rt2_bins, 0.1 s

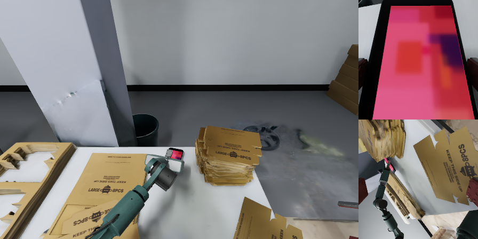R 416 -462 188, 48 62 -61, -63 -24 -74, 86. L 756 40 32, 67 -19 -72, -26 -96 0, 80. Base. Camera 204 -1 681, 81 0 -58, 0 -100 0

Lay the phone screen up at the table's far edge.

0 128 128 128 128 128 128 0 128 127 127 127 128 128 59 128 128 128
